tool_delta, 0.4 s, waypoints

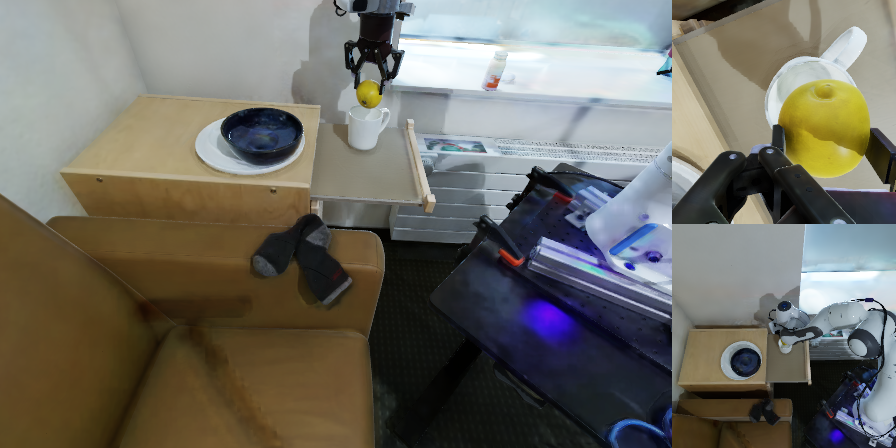R 103 343 806, 1 100 -2, 91 -2 -42, 58. Camera 468, 4 72 70, 100 -6 0

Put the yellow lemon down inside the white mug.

R505498504502501501459
